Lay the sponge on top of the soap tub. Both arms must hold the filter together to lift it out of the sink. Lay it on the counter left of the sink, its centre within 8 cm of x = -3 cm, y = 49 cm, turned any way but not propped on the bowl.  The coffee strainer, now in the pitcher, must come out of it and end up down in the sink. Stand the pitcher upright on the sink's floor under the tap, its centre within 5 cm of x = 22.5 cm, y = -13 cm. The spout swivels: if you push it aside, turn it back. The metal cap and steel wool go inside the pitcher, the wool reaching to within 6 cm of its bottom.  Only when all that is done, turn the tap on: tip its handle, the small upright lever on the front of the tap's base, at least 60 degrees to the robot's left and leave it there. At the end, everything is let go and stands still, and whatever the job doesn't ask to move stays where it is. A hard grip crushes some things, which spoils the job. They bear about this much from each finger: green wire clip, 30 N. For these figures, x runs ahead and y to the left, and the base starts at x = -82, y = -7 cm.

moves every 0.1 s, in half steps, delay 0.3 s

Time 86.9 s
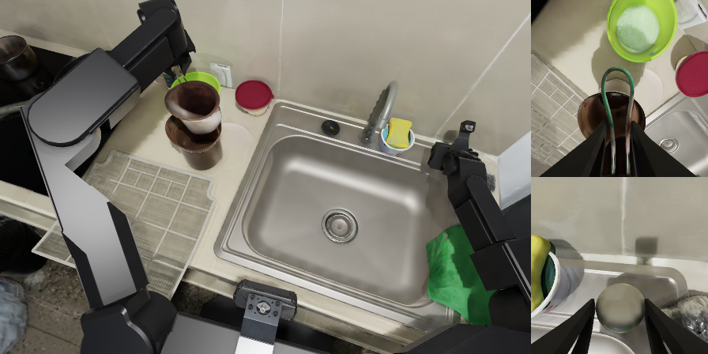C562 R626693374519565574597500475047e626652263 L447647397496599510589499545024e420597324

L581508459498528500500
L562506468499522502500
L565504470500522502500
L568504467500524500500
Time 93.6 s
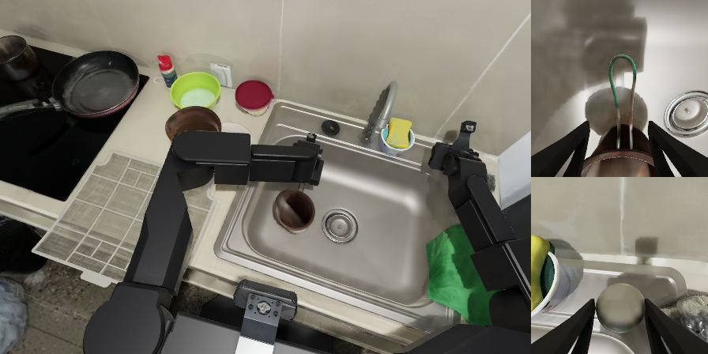C562 R626693374519565574597500475047e626652263 L526710360503599510596500471054e456641343

L418406467
L414408462
L415408464
L411410465
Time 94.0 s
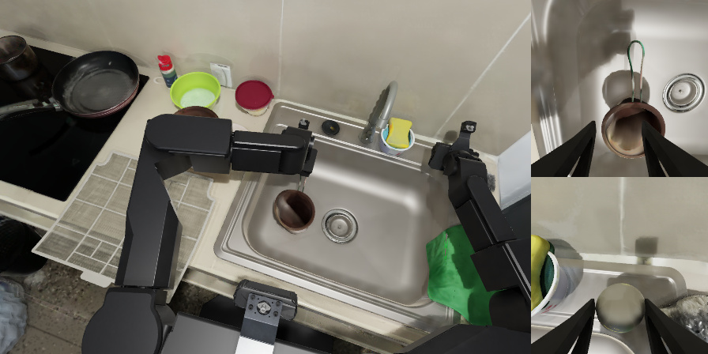C562 R626693374519565574597500475047e626652263 L515692356503599510596500472045e445627341

L409412467
L402420477505502495500
L395426485507502494500
L400448494504502493500
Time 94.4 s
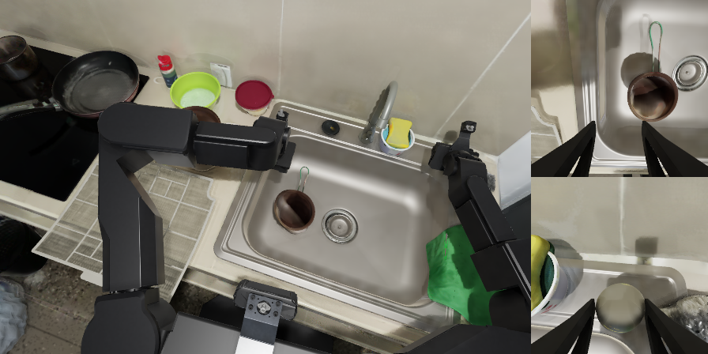C562 R626693374519565574597500475047e626652263 L499676350504599510596499471045e428616336

L414460503506502492500
L419476506503502495500
L443486502
L443486512507498496500
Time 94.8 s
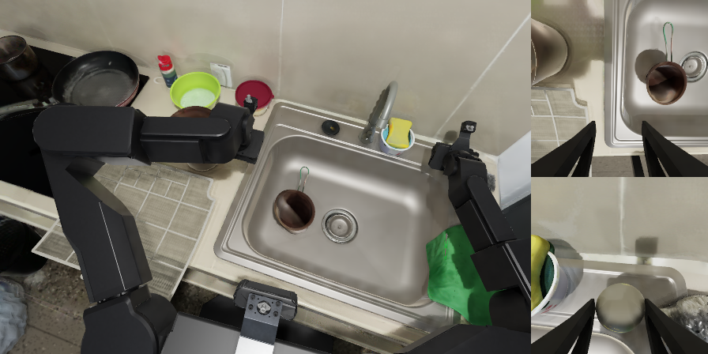C562 R626693374519565574597500475047e626652263 L483664350510599514595494470045e410609328

L436492518509502494500
L417492523506500490500
L437492514504498493500
L447498518504498493500
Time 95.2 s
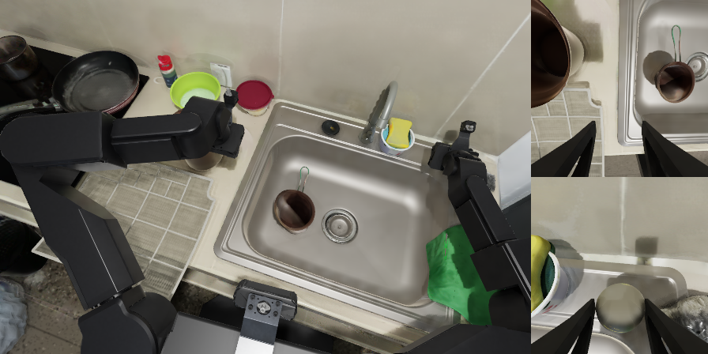C562 R626693374519565574597500475047e626652263 L475662353513598516595493468045e400610322

L445500528508502492500e449510459
L421504540507496488500e434520449
L437500528502492491500
L446498530504492491500
